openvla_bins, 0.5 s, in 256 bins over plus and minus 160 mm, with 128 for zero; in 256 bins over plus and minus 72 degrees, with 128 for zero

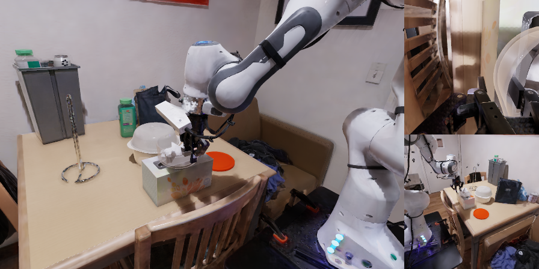R -38 69 729, -13 85 51, -57 -48 67, 34. Camera 545, 7 -90 -42

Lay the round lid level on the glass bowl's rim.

145 82 164 132 90 114 60
